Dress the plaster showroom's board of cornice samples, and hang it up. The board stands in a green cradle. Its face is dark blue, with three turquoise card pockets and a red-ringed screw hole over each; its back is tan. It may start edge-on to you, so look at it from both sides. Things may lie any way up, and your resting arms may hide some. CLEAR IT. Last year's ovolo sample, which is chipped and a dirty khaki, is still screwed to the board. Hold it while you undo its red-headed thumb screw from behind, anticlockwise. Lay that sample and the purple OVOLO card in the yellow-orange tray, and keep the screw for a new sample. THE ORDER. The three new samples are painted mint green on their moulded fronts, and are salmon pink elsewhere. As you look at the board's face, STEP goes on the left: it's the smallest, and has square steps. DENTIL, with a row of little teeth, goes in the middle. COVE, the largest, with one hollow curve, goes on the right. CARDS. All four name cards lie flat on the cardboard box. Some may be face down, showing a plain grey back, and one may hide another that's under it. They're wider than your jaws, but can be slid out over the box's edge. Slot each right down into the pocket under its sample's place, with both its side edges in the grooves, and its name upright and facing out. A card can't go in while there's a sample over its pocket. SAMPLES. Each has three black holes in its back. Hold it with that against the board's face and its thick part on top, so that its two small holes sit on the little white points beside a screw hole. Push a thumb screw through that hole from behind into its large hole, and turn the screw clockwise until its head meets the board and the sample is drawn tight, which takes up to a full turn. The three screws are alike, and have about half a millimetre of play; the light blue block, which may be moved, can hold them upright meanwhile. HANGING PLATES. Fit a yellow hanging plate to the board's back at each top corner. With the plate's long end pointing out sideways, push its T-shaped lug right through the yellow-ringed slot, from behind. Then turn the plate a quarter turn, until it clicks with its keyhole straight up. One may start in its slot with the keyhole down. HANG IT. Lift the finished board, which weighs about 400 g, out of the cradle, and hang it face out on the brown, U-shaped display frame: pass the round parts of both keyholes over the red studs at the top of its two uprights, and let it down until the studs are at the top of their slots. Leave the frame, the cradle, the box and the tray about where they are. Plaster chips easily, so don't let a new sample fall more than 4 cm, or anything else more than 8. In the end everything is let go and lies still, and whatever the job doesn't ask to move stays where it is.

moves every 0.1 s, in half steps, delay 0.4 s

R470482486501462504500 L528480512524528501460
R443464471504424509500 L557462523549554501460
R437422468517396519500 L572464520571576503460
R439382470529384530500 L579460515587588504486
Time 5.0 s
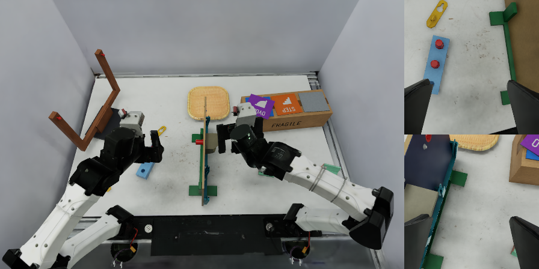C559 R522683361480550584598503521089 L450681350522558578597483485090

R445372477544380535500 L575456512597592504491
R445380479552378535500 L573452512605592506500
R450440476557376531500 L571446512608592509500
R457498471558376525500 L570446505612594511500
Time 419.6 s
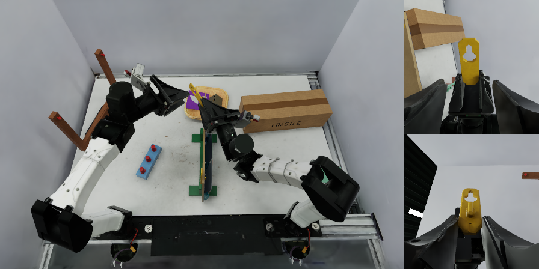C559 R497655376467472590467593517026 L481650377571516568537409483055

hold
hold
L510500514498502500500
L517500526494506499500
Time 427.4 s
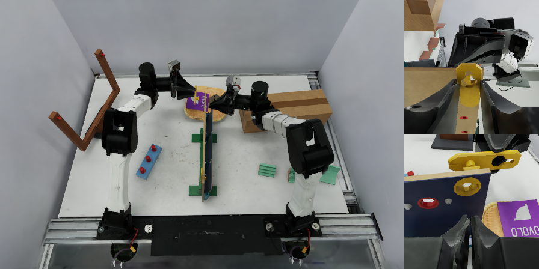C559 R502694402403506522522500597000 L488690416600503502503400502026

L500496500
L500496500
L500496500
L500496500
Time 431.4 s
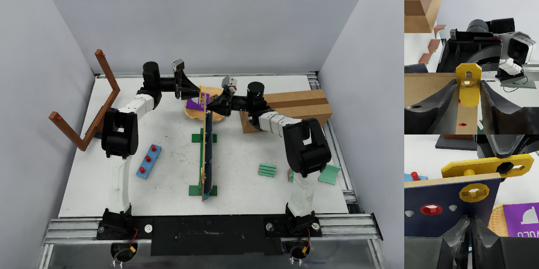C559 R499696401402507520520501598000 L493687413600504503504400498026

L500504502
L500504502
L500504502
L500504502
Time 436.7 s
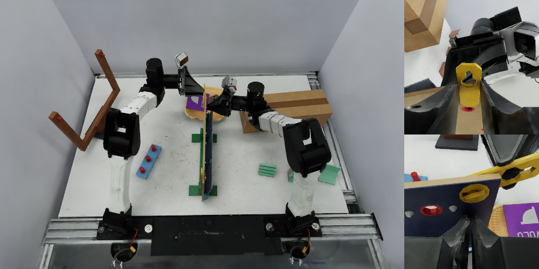C559 R499696401402507520520501598000 L497685413600503501503406465026

L503484484572498497490
L503484484572498497490
L501486482572498497490
L501486482570498497490
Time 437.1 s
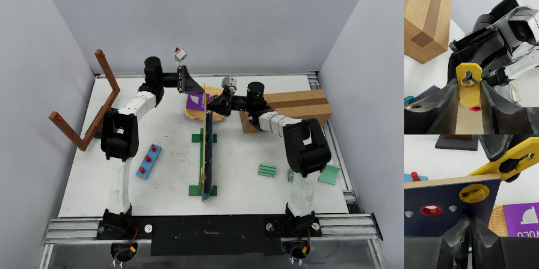C559 R499696401402507520520501598000 L497682412600502501502420440026

L502486480570498497490
L502488480570498497490
L502490480569498499490
L502490480567498499490
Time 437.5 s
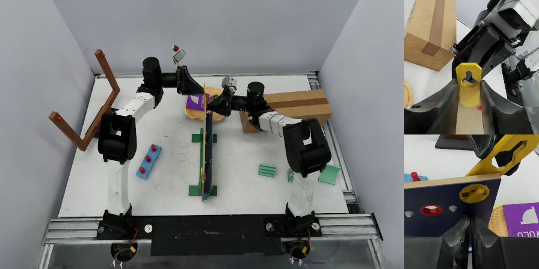C559 R499696401402507520520501598000 L497679409600501500501440420026

L502492480567498499490
L502492478568500497490
L503494476560500497490
L501498472551500498490
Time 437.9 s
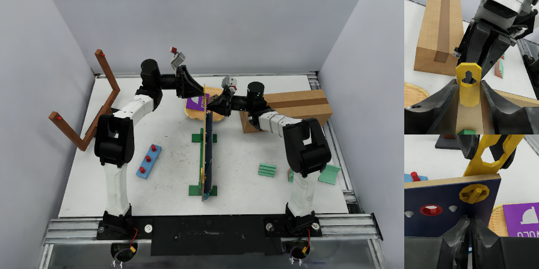C559 R499696401402507520520501598000 L497678407600500500500464407026

L502498478539500499490
L501498482527498499490
L503498486516500499515
L502498488510498500515
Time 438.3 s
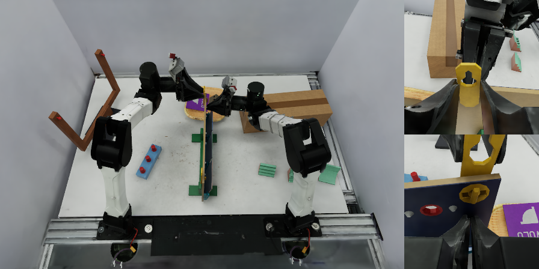C559 R499696401402507520520501598000 L497677404600499499499488401026

L502498488508498500514
L493500493506498499500
L481498502504494501500
L481494502
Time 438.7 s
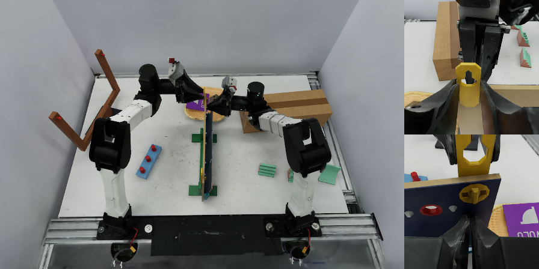C559 R499696401402507520520501598000 L497676403600499498498499400032

L485494501
L488498500498500500500
L490502498
L482508499494504501500
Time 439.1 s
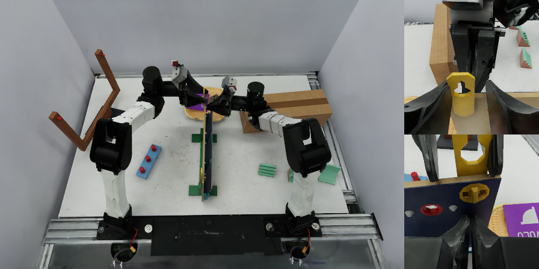C559 R499696401402507520520501598000 L500677401600499497497502400040

L474506497494504501500
L465504499494502501500
L459504502494500501500
L472502499494502501500
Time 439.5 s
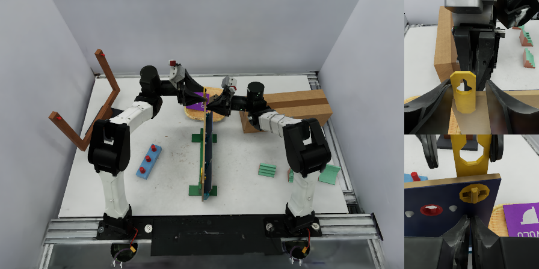C559 R499696401402507520520501598000 L498675401600499499499505400040

L487498495
L500496492
L504498491
L503498493
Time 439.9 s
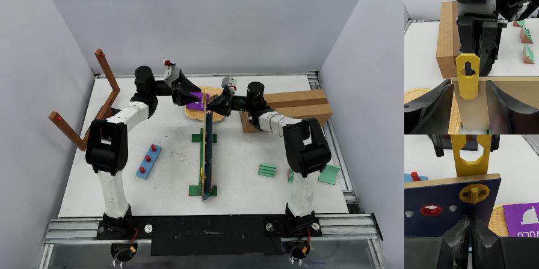C559 R499696401402507520520501598000 L493676402600499500500503400040

L503498493
L503498494
L505498495
L503498496
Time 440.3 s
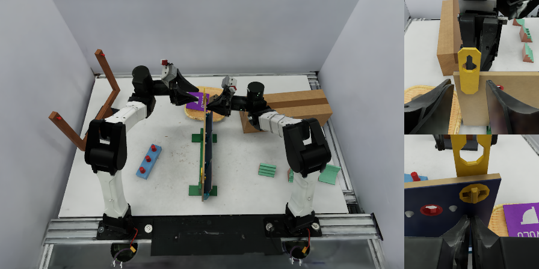C559 R499696401402507520520501598000 L491676402600499500500502400040

hold
hold
hold
hold
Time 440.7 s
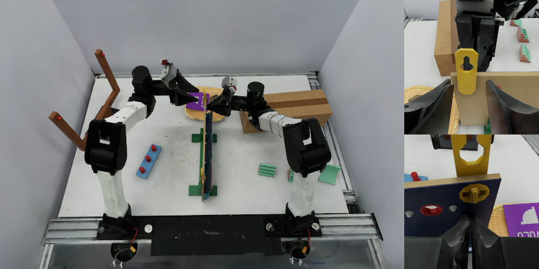C559 R499696401402507520520501598000 L491676402600499499499501400040

hold
R535516501491504494500
R567532501483508491500
R585544484465522481540
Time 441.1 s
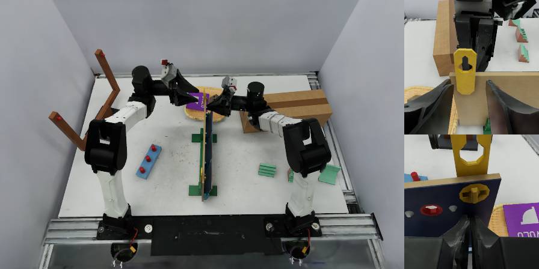C559 R499696401402507520520501598000 L491676401600499498498501400040

R593548463450534472540
R595532420438544462540
R595512398433550455540
R605508386429558448540
R612520381423562444534
R616540382419564446512
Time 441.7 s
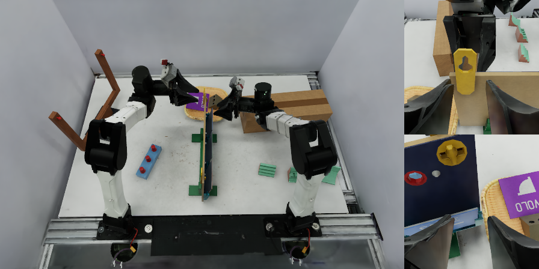C559 R509700401406518529532514594040 L491676401600499498498501400040

R614544385416566447506
R608542392420566450500
R606536396428566452500
R604550392428566452500
